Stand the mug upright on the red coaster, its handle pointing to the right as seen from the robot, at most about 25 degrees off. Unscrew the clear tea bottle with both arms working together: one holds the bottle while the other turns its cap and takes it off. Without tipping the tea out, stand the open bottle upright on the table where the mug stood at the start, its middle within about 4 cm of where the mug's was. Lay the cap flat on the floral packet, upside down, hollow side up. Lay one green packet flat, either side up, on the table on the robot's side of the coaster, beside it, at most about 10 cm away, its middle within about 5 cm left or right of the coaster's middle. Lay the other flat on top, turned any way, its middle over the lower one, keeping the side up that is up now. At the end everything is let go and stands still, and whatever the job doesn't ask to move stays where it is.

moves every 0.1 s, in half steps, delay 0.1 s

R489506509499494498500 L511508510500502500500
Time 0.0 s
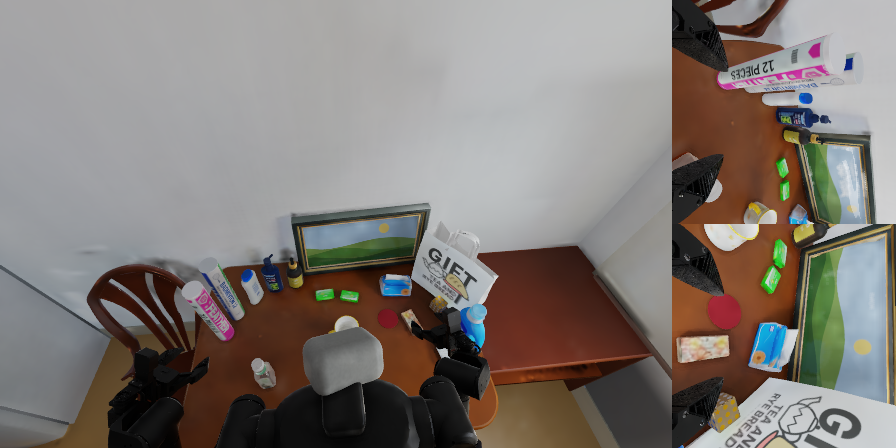C548 R575779377472558577595503532093e571769258 L384745334525558578595499470093e404756239

R475514517498490496500 L522518521499506503500
R448528536494478492494 L548536545497514503500
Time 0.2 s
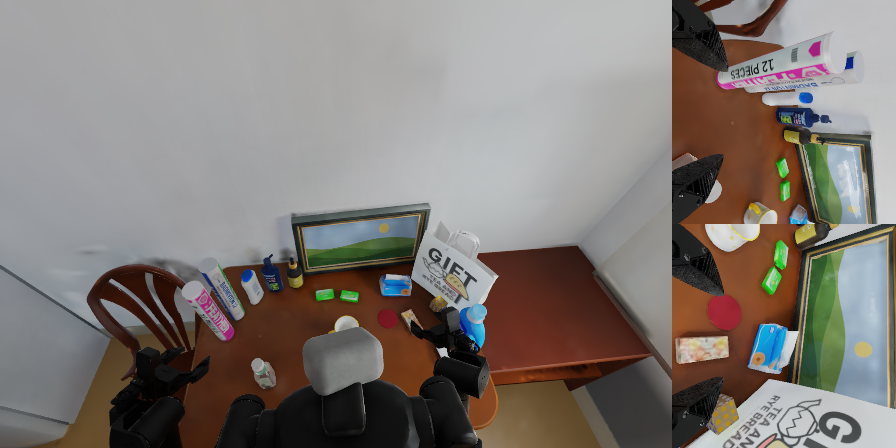C548 R574779378471558576594502534093e573769259 L385746336525558577595499469093e404756239

R428538550491468489494e568494558 L566548563498518505500e498504510
R415546560490462487492 L582556574498522505496e496504515
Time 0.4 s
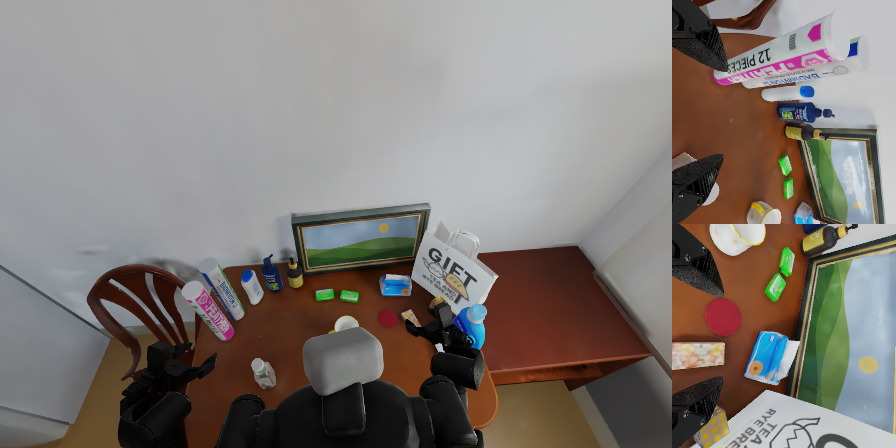C548 R568783382466561572590500543091e577769263 L389750341527559576594501465093e404757240

R409550563491460484494 L586562574496524506500
R404550565491460484494 L590564579496526506495
